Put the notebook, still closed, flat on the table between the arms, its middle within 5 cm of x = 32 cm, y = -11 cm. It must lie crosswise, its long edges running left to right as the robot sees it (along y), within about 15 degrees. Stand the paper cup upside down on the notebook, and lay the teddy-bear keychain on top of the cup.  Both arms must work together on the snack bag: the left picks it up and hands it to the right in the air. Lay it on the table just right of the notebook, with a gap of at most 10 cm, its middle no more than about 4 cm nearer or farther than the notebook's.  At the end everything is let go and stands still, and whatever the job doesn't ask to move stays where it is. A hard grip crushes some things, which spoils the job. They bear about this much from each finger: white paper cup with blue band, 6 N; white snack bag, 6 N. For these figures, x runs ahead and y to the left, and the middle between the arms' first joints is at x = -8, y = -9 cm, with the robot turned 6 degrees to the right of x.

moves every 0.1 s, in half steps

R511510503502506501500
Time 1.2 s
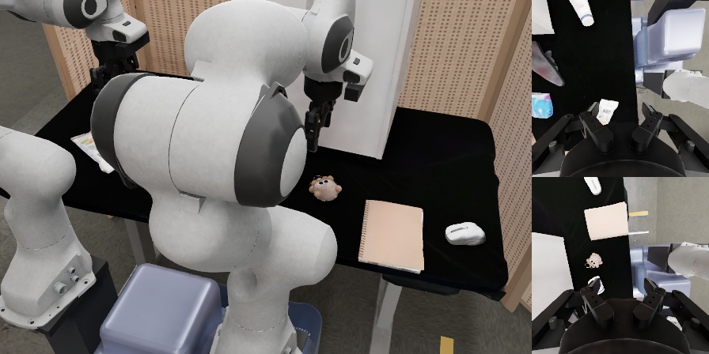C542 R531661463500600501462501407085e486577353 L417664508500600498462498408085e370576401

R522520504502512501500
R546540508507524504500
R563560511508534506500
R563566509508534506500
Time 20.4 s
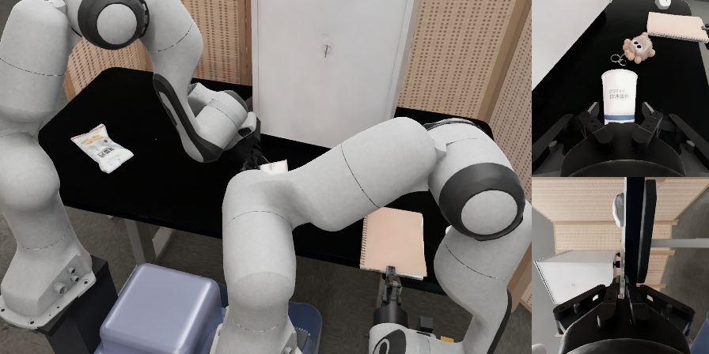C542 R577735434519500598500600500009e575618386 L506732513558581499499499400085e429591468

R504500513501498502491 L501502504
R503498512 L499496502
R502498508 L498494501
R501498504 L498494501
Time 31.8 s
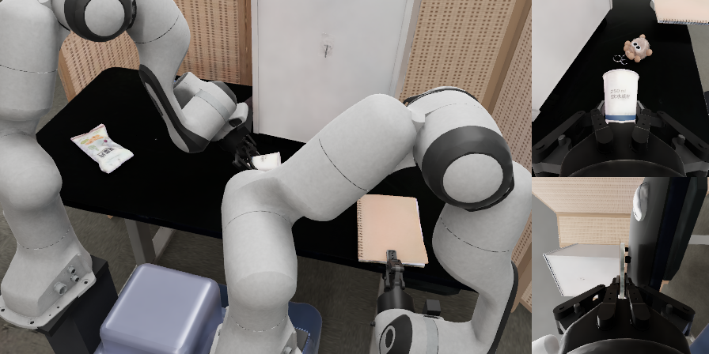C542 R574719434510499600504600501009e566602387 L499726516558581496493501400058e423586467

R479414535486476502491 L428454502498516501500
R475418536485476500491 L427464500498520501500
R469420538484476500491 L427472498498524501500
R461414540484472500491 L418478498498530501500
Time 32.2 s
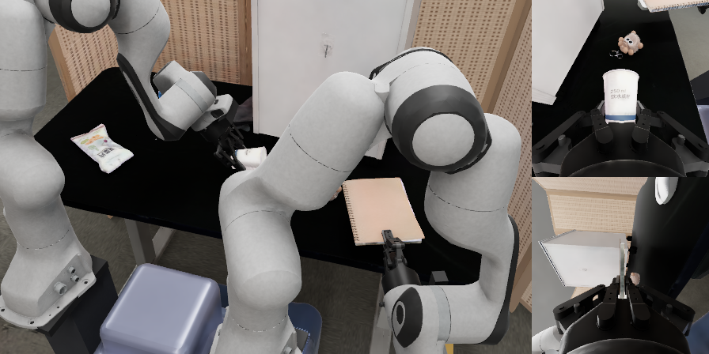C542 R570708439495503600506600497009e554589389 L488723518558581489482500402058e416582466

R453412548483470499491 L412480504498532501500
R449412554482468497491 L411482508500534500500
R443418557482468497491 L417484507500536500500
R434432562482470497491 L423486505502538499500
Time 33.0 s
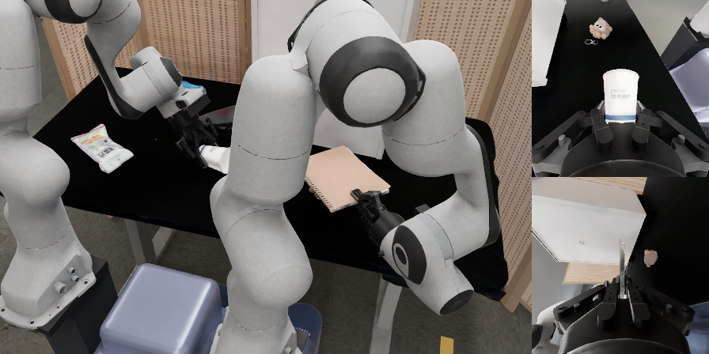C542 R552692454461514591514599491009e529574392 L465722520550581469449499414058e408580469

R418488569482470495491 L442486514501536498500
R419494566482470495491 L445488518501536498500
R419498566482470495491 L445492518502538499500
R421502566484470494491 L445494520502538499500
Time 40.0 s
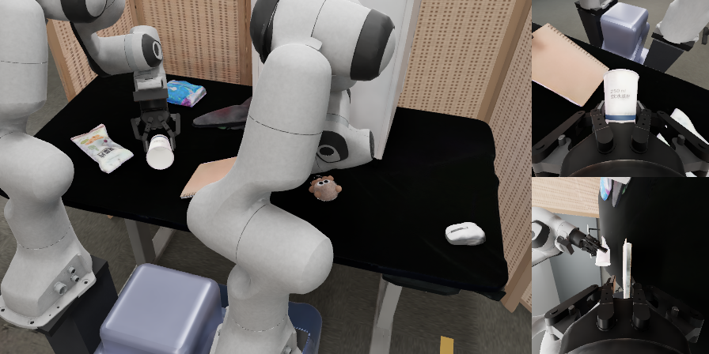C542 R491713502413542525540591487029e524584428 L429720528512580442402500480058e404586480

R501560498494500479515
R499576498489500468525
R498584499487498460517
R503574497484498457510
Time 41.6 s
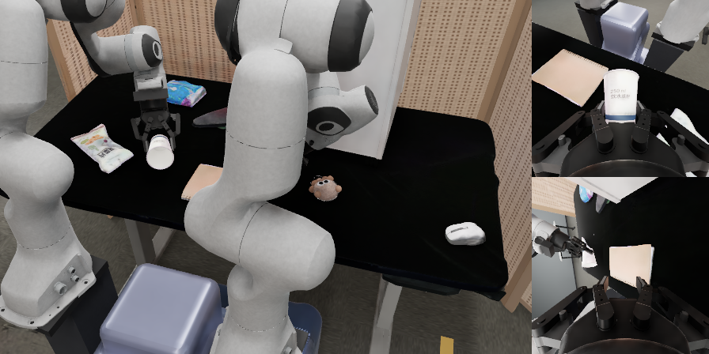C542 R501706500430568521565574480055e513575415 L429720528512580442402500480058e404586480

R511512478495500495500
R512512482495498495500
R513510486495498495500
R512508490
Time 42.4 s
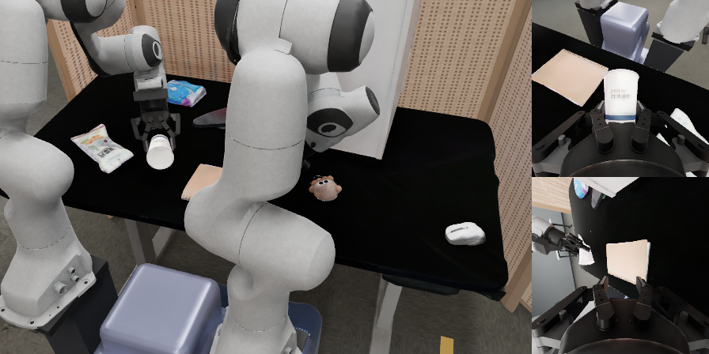C542 R503707497430569518566572479055e513575414 L429720528512580442402500480058e404586480

hold
R509502502501498496500 L515500500504500501500
R515500502502494491500 L529500500509500502500
R527498501504486484500 L557496496518500503500
R536492502505480480500 L583492493522500504500
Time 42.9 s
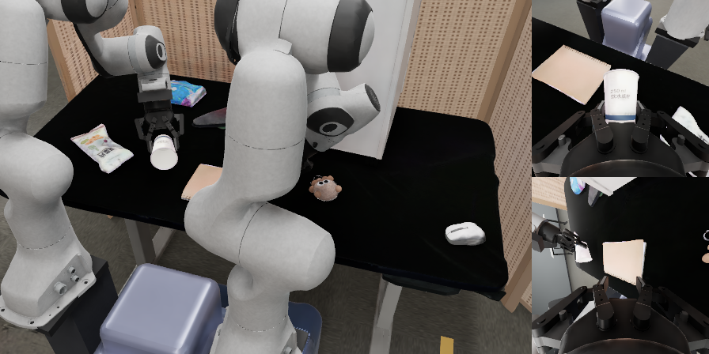C542 R505708496433573516571568482055e512574414 L433721529510584446402499480058e406585478

R537488506505480480500 L586488488522500504500
R540486508507478479508 L592486487524500504500
R540486508507478479508 L590486489526498503500
R540488508506478478505 L590488489528498505500
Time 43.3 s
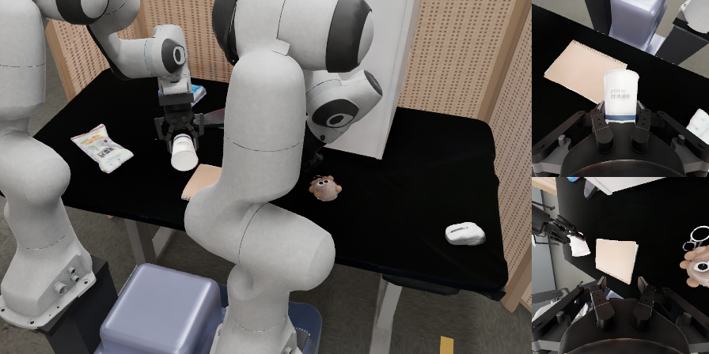C542 R511707496441580510579560492063e512574413 L447720528508590457402500481058e409583473

R541490507506476478500 L592488489528498505500
R541490507506476478500 L592488489528500505500
R540490508506476478500 L587488490529502506500
R546488508505472474507 L583488491534502509500
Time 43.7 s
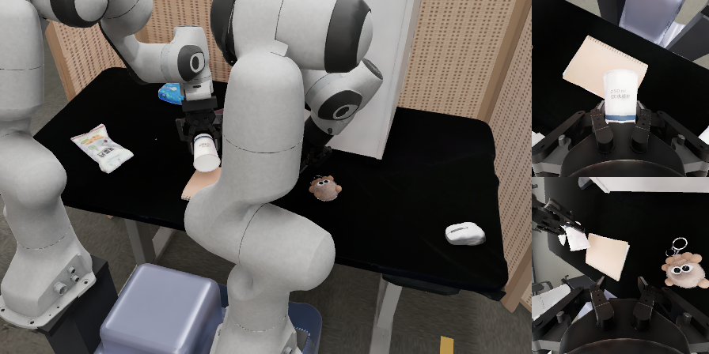C542 R518706496450586505587550503064e511573412 L462719527507596471402501480058e412581468

R552488506506468471507 L583488491538502510500
R556488507507464467505 L567486485544500510500
R558486507507464467500 L549484482546500510500
R558488507509462466507 L525482476546500510500
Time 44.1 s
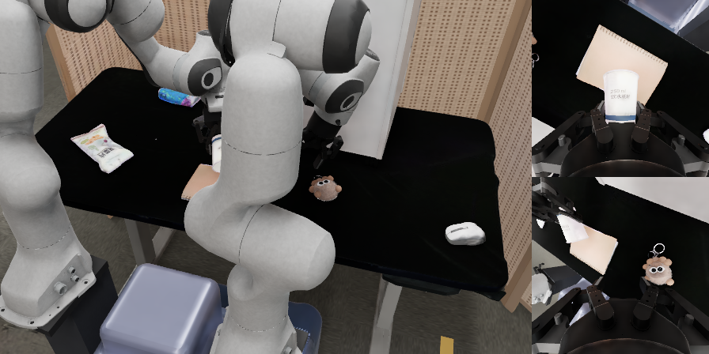C542 R528705496465594500592534518070e511573410 L474718526501600493402500480058e415580462

R557488505509462466507 L506482478546500510500
R559490504507460467515 L494482479544500508500
R559492502507458467508 L492482479541500507500
R560496500507458467506 L492484479538500508500
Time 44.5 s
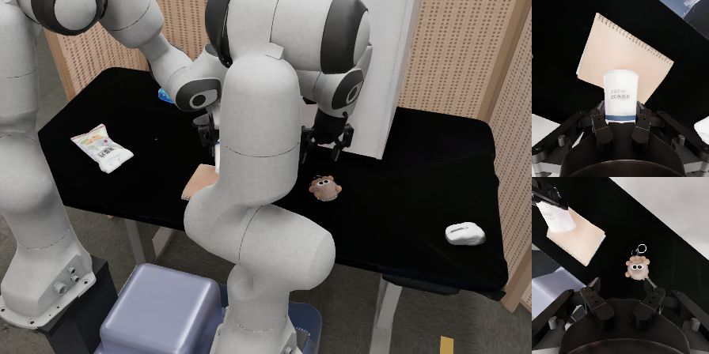C542 R537704496484599498592516535085e510572409 L475717522496599516402500481058e414577456

R560500498507458467500 L493486481535500507500
R564518492507464473500 L496488485535500507500
R569532487505470480500 L496490487535498505500
R560542485503478489500 L497492488535498505500
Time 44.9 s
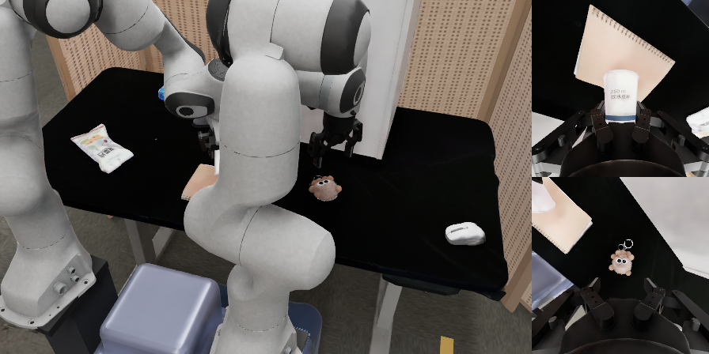C542 R547705496499600500587501549085e511572409 L475716519493594534402500481058e414576452

R553548487501486496500 L497492488537498506500
R534542495500490500500 L497494488540498508500
R519532501500492500500 L497494488542498509500
R509522504500492500500 L497494490546498510500
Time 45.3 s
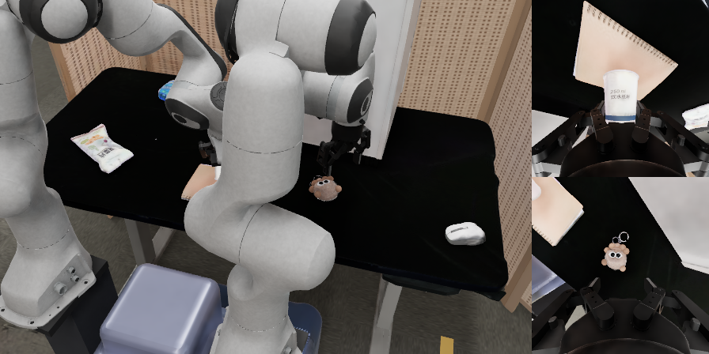C542 R552709494500600500586500551085e513573411 L476716515491586550402501481058e416576448

R505514505500492500500 L500496492551498511500
R504510505501494502500 L500500494553498512500
R504510505501494502500 L503504495555498512500
R504510505 L505510496553498512500
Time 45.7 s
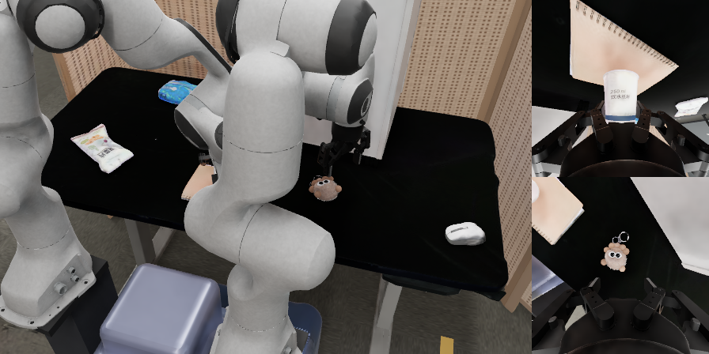C542 R553710494501600500585499553085e513574412 L475716511486572568402500480058e420577443

R503508503 L508514500551500511500
R503506503 L512512505542500509500
R501502504 L515512510535502507500
R501500504 L519510515528502505500
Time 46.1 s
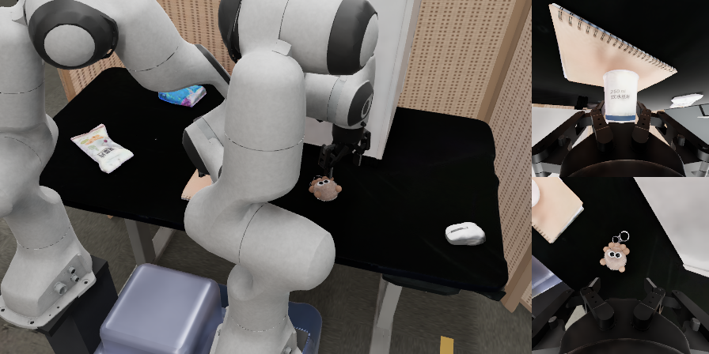C542 R553711494500600500584500554085e514574412 L474718508483559579402499480058e427580439

R499498504 L520504519522502504500
L518504520519500503500
L520504519517500501500
L519502517515502502500
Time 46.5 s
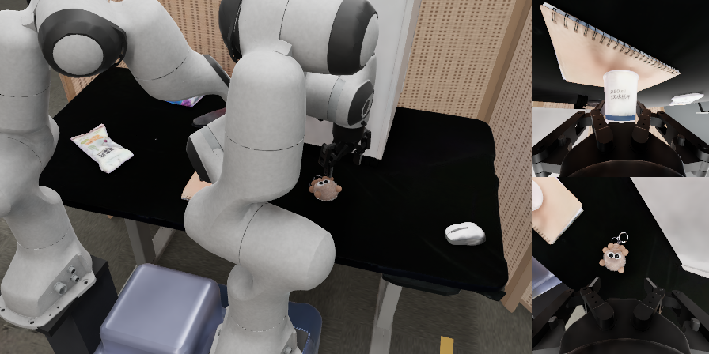C542 R553711495500600500585500553085e514574413 L474720508483555582402500480058e430583438

L519502515515502502500
L517500516513502503500
L517498516513502501500
L517496516511502501500
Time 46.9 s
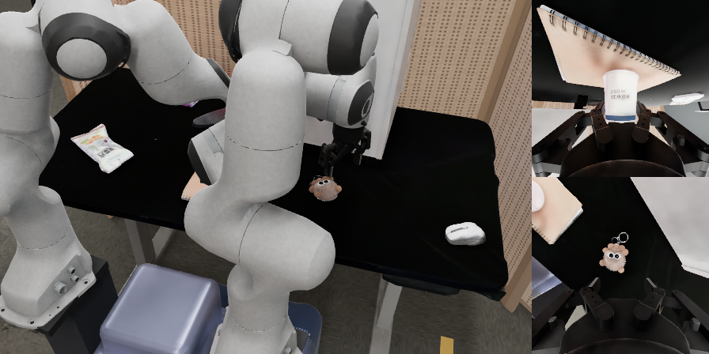C542 R553711495500600500585500553085e514574413 L475720509482553583402500480058e432584437

L517496516511502501500
L514498515509502502500
L511502509
L505502505
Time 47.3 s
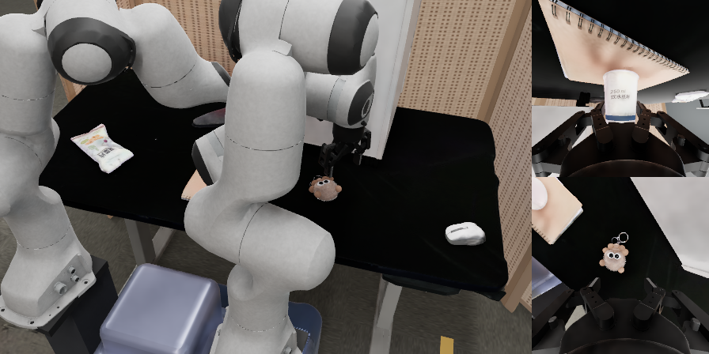C542 R553711495500600500585500553085e514574413 L477720510483549585402500481058e434585437

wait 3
L496496501
L496498501
L498498501
L496498501
L496498501
L498498501
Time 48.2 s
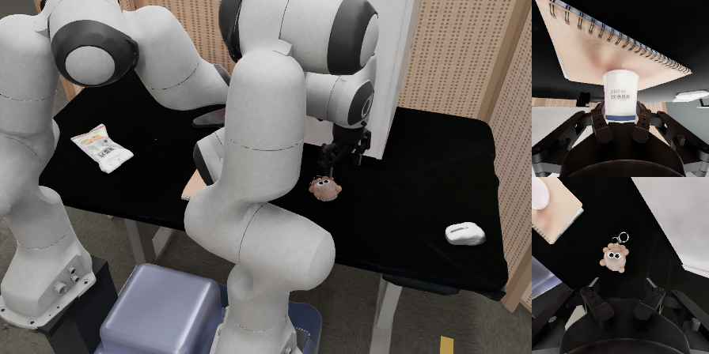C542 R553711495500600500585500553085e514574413 L477720511483548586402500480058e435586437

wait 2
L499498496
L499498496
hold
L497500497
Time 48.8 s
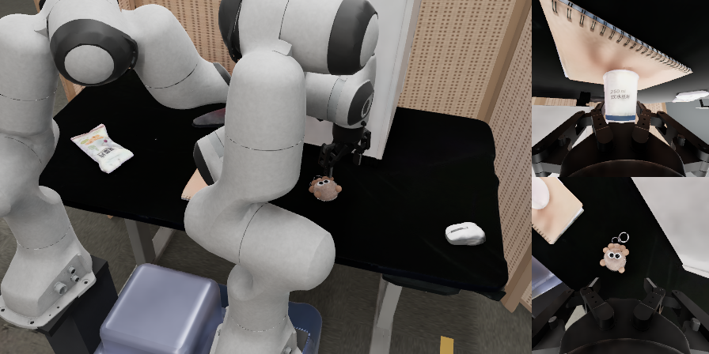C542 R553711495500600500585500553085e514574413 L477720511483549586402500480058e434585437

L497500497
L495502497
L496502499
hold
hold
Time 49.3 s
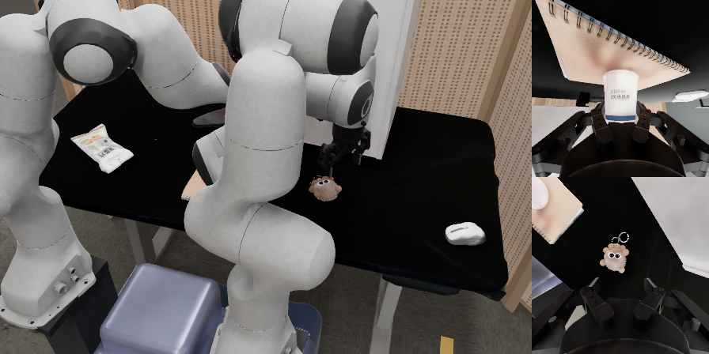C542 R553711495500600500585500553085e514574413 L476720510483549586402500480058e434585437

hold
hold
hold
L502500499498500499527
L502500499498500501527
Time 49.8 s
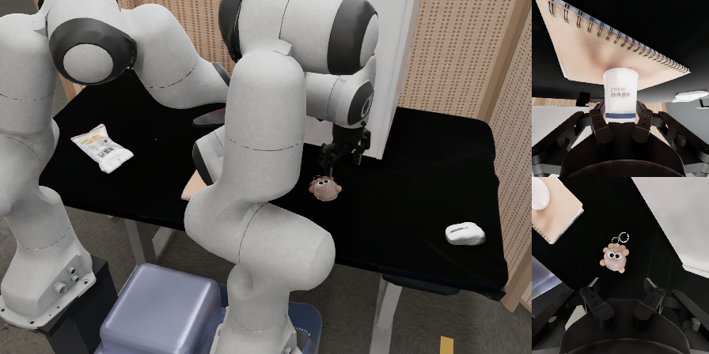C542 R553711495500600500585500553085e514574413 L476720510483549585402500480066e434585437

L502500499500500500524
L500500500500500500515
L500502500500500500505
hold
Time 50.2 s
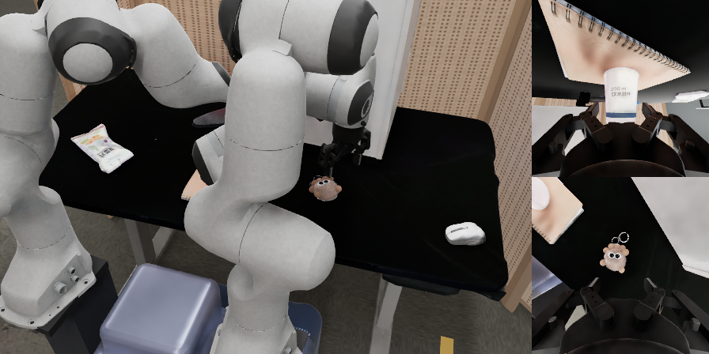C542 R553711495500600500585500553085e514574413 L477720510483549585402500480085e433585437

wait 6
L503490487
L507478473
L512450440
L514424415
L511418412
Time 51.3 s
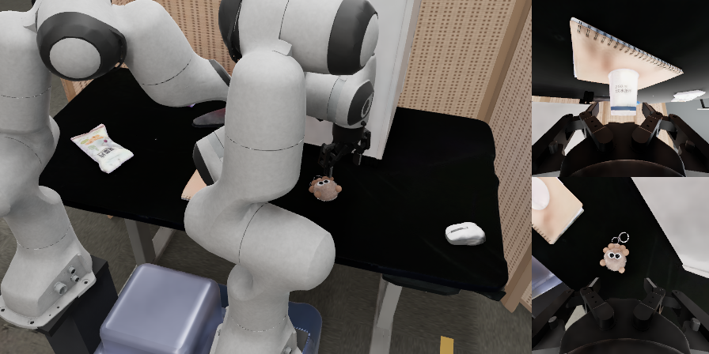C542 R553711495500600500585500553085e514574413 L480715504484550585402501481085e430583436

L504424420
L494448448
L484470473
L480486489501496504500
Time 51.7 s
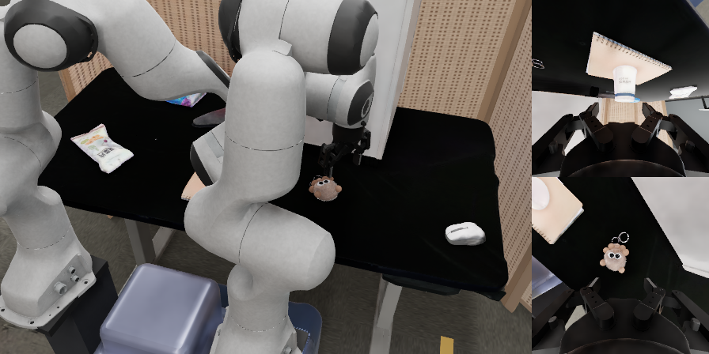C542 R553711495500600500585500553085e514574413 L482708496486550585402502483085e424578434

L482492495502494506500
L488494495
L496494495
L503496497
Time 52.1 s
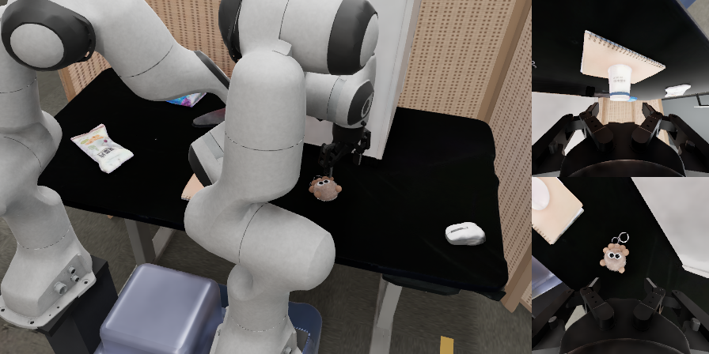C542 R553711495500600500585500553085e514574413 L479708495483549585402500480085e423578434

L504496499
L505498503
L503498503
L503500503
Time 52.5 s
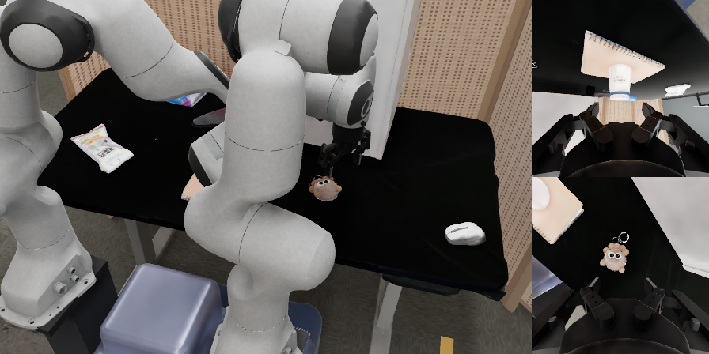C542 R553711495500600500585500553085e514574413 L479707495483549585402500480085e423578433

L503500503
L504500501
L504502501
L504502499
L504502499
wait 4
R492506502 L491494507496494499500
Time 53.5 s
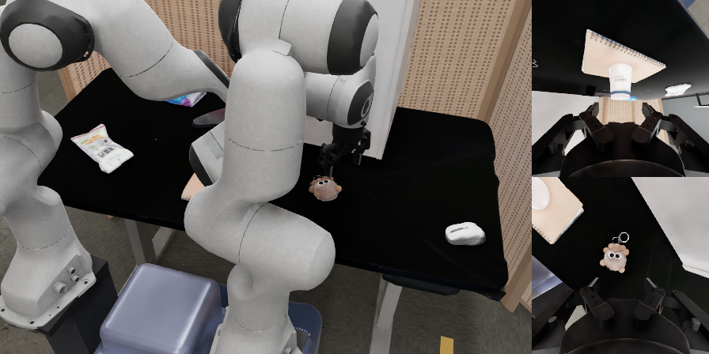C542 R553711495500600500585500553085e514574413 L479707495482549585402500480085e423578433

R483512505 L481486514494488500500
R463526508500502500500 L459474530489476497500
R446540515 L440462546484466496500
R455538517 L447466542486472496500
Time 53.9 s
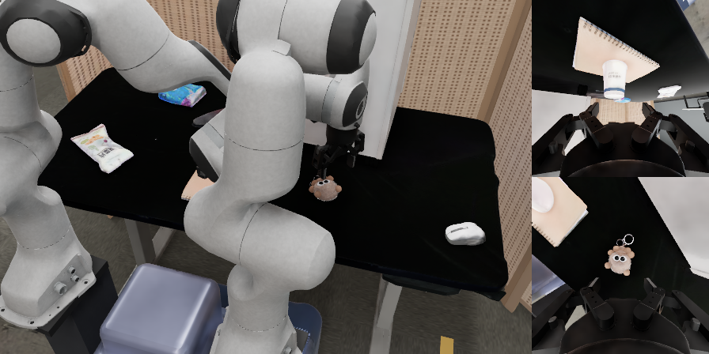C542 R548712494499600499585501553085e513574413 L475705499473553580405499469085e420577435

R464550519501502498500 L438464544484468494500
R476562519 L429468543481462493500
R490574517 L417472544479456491500
R498582515 L410472548478452489500
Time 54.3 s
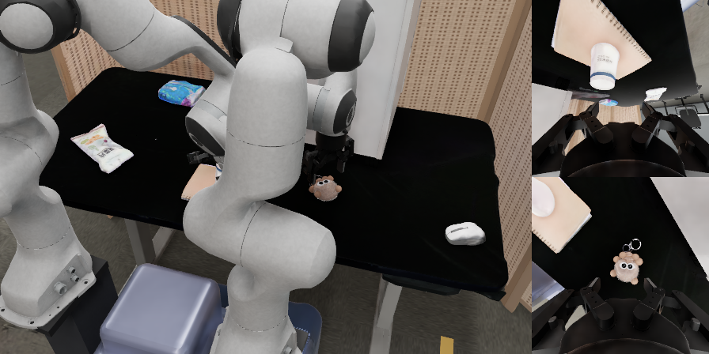C542 R543718495499600499585501552085e514576417 L466701505461561569413499451085e414574439

R502584514 L410474550480452487500
R506584513 L410476548479452485500
R506572515 L413478545481452485500
R509558516 L414480543481452483500
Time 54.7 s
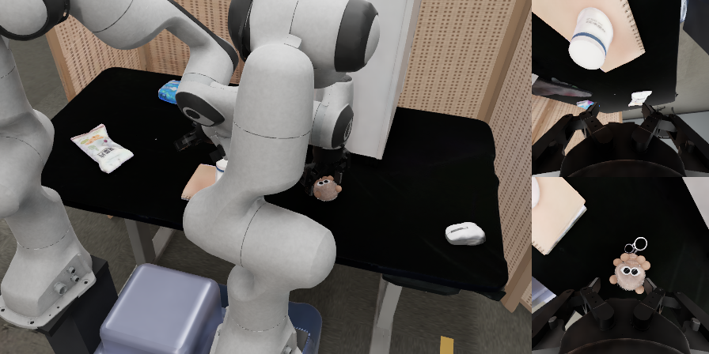C542 R542727495499600499586502552085e517579423 L454698513450570550428498431085e407572443

R511540518 L416484542482452480500
R512528520 L419486544484452480500
R514520519 L421488543485452477500
R514518519 L423492544487452477500
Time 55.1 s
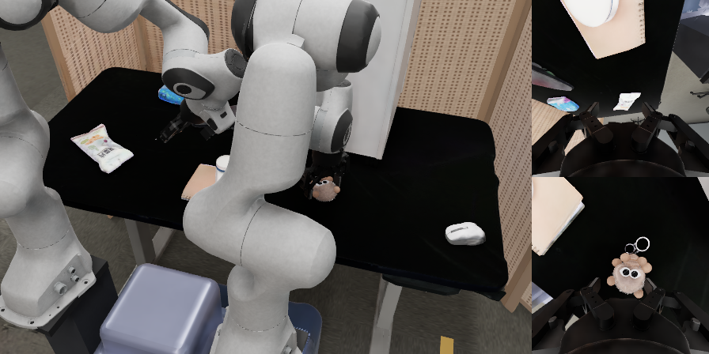C542 R542730495499600499586502552085e518580425 L441696520446578531447497415085e400571446

R514516519503500497475 L425494544489454476500
R514518519503500497475 L428496545489454474500
R513516515501500498478 L428500545491452474500
R509514510499500498487 L426500548492452473500
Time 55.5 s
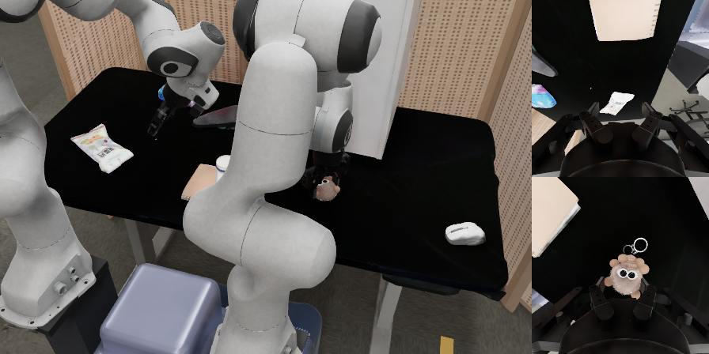C542 R543730497500600500586500552064e518581425 L431696526450586513469497405085e395570448

R505514505500500500495 L425502550496452472500
R502516499 L425504550497452474500
R500514500 L422506549499452473500
R499514498 L422508549501452473500
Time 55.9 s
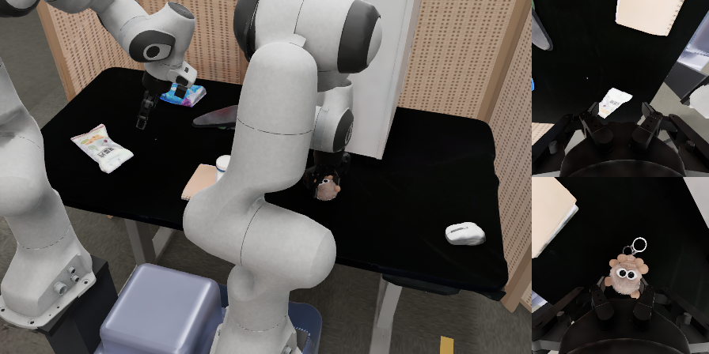C542 R543730497500600500586500552063e518581426 L419696534461592500494497400085e391570450

R499514498 L421512551503452474500
R499514498 L419514552503452474500
R499514498 L417516552506454476500
R499514498 L415520553506454478500
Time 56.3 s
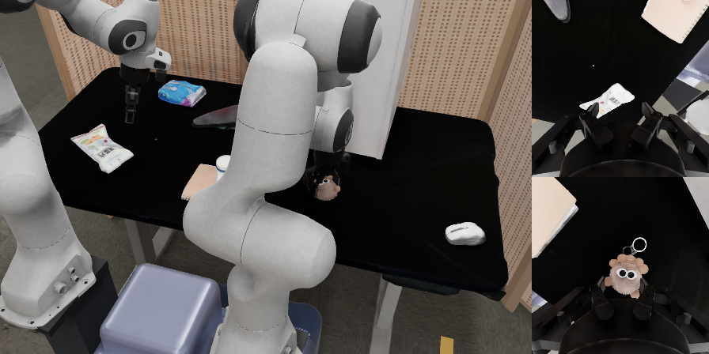C542 R543730497500600500586500552063e518581426 L408697541476597493518497402085e388570452

R499514498 L437518541506466486500
R499514498 L434522539507466488500
R499514498 L433524542507464488500
R499514498 L443524535506472492500
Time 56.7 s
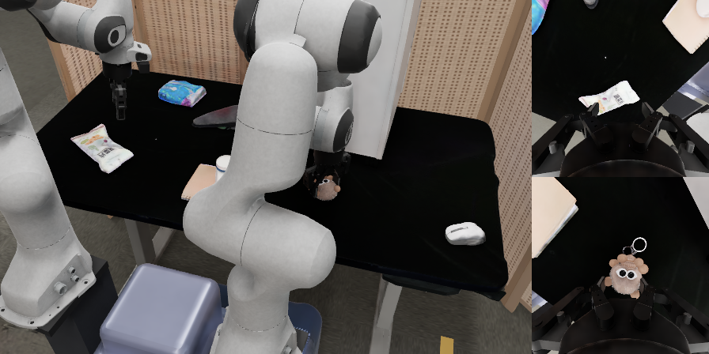C542 R543730497500600500586500552063e518581426 L399699546486599492536498407085e388571454

R499514498 L430526538508468492500
R499514498 L426528539508466492500
R499514498 L433528535508470492500
R499514498 L430530532507472494500
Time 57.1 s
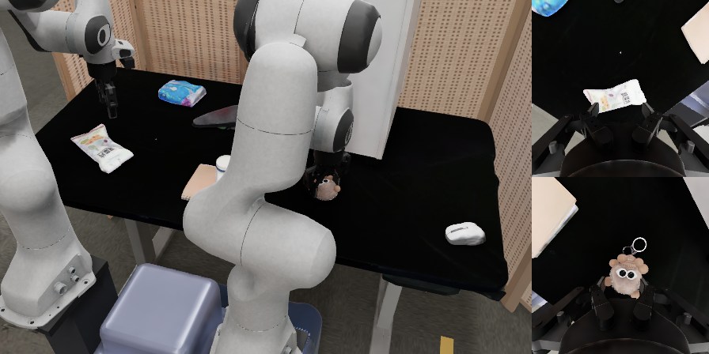C542 R543730497500600500586500552063e518581426 L390701551494600495550498413085e389572457

R499514498 L437530528507476496500
R499514498 L445530526507478496500
R499514498 L450528522506482498500
R499514498 L457526518504484499500
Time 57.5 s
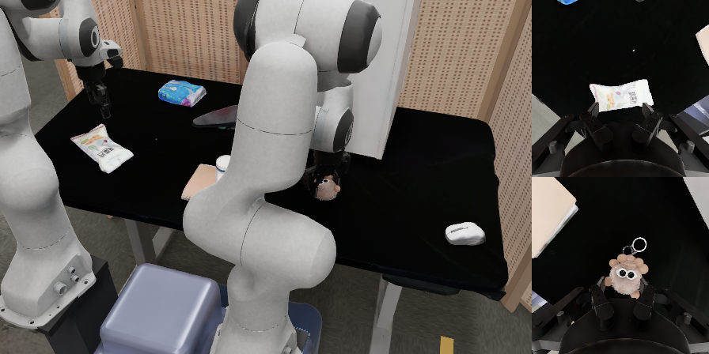C542 R543730497500600500586500552063e518581426 L384704554499600498559499419085e391573460

R499514498 L466520514502488501500
R499514498 L472520510502492501500
R499514498 L476520509501492502500
R499514498 L476520509502492499500
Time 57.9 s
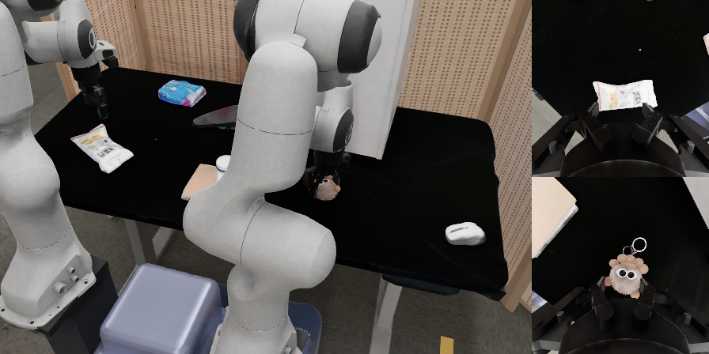C542 R543730497500600500586500552063e518581426 L381706556500600499563499422085e393574461

R499514498 L475522507502492499500
R499514498 L475522507502492501500
R499514498 L479520506
R499514498 L485518504
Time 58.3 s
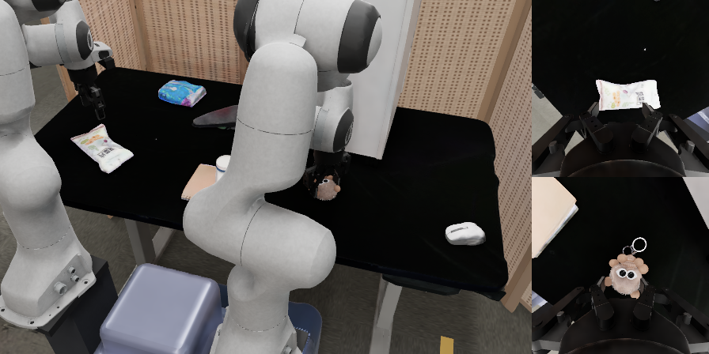C542 R543730497500600500586500552063e518581426 L378707556501600500565500424085e394574463

R499514498 L490516503
R499514498 L492514502
R499514498 L492512502
R499514498 L490512501
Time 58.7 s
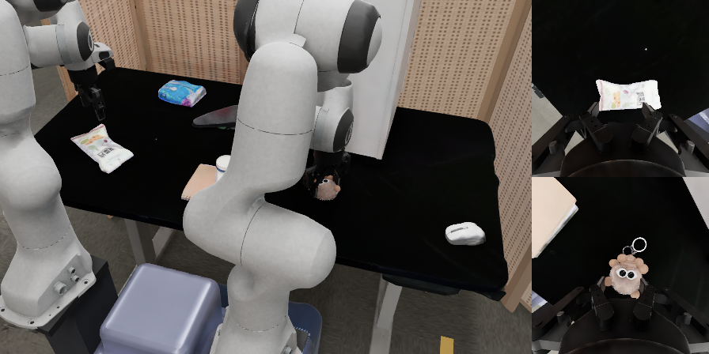C542 R543730497500600500586500552063e518581426 L378708557500600501566500425085e394575464

R499514498 L492510500
R499514498 L494508500
R499514498 L498504501
R499514498
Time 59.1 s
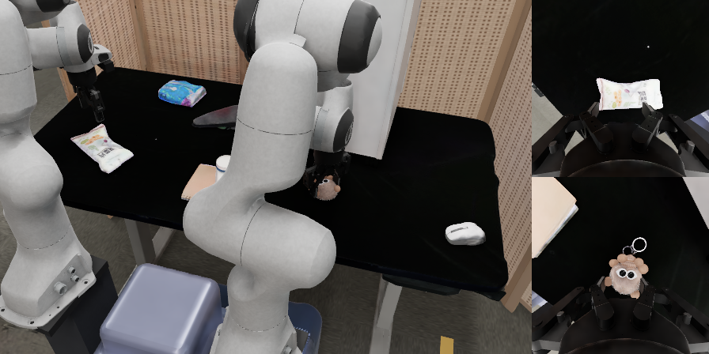C542 R543730497500600500586500552063e518581426 L377709557499600500566500425085e395575465

R499514498
R499514498
R499514498
R499514498
R499514498
R499496498
R499478498
R499436498
R496394495
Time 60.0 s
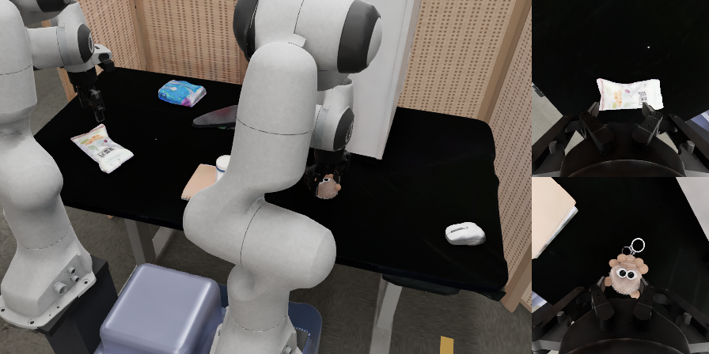C542 R544728498500600500586499552063e517580424 L377709557499600500566501425085e395575465

R481354493
R466328491
R465360487
R437374484
